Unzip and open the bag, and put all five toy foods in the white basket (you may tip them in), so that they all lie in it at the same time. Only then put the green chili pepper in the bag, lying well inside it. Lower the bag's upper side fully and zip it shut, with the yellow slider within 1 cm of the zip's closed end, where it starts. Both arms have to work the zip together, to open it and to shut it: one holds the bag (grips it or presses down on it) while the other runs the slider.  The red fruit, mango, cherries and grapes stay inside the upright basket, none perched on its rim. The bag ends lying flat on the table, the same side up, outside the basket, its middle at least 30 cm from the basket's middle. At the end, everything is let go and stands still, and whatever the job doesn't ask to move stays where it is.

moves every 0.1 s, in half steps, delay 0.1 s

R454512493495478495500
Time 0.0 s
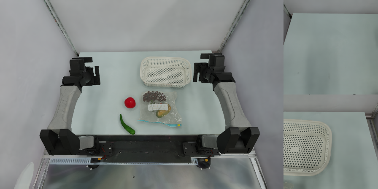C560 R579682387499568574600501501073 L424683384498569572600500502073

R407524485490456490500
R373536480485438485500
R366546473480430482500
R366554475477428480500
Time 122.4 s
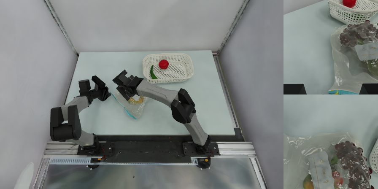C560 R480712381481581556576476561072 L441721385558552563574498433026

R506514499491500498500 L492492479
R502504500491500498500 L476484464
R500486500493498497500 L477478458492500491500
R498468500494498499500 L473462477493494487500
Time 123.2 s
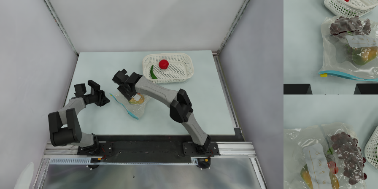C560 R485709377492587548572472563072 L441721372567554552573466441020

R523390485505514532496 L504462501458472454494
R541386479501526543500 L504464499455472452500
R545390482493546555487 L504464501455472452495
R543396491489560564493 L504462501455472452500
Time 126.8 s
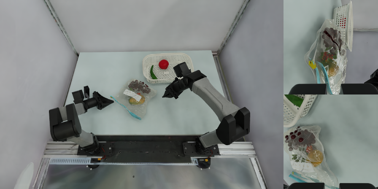C560 R526694363460588526562546436000 L451715366579530553527405514000

L543522501467486487500
L536520515471490490500
L534526517474492493500
L530516518478494494500
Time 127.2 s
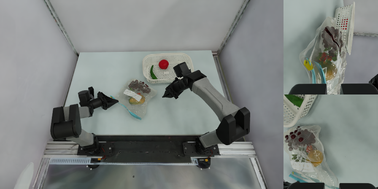C560 R526694363461588526562546436000 L459715368578531555522405522000

L527504521483494497500
L518472519487496499500
L513442514490496500500
L515414521
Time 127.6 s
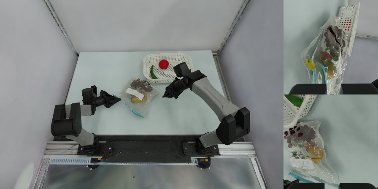C560 R526694363461588526562546436000 L461714370577534553521407530000

L519400533
L526412544
L529426549
L530446547
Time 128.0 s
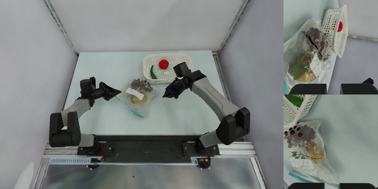C560 R526694363461588526562546436000 L464698376577534554522406527000

L526462546495498497500
L502496508489498498500
L477520470485498497500
L457538442484504499508
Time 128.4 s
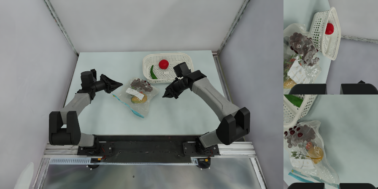C560 R526694363461588526562546436000 L466690382577533555521406527000

L445544426486512501508
L444566418482524502519
L443580416484532501513
L455586440486540501522
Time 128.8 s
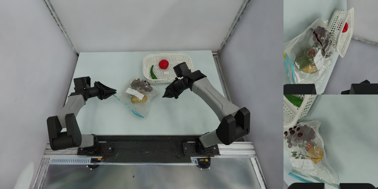C560 R526694363461588526562546436000 L456698371577543548521413544018

L460586467495544503514
L481594508497546505526
L497606535493546508517
L504580530497534507509
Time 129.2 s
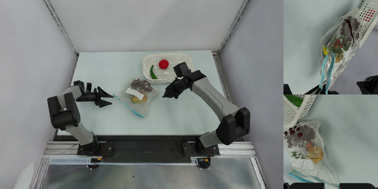C560 R526694363461588526562546436000 L450712367584548524529421554051

L508546509503522505500
L507518492502512502500
L505512495500506500500
L507512492
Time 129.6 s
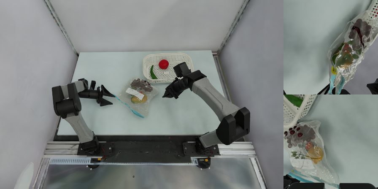C560 R526694363461588526562546436000 L450718370585550516537422550054

L507512492
L507512492
L505508495
L503504495
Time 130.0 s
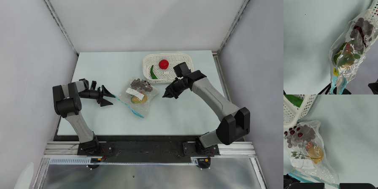C560 R526694363461588526562546436000 L450720370585550515538422550054

hold
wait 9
L495502487512490498493
L491500475523480495493
L496488472531472491487
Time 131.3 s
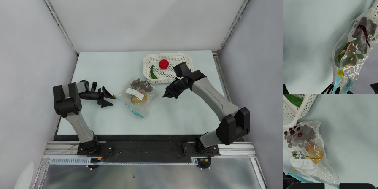C560 R526694363461588526562546436000 L451724366585550518537420548044

L501468485534466489487
L514460491532466485487
L520462490521468483487
L520466488508474482487
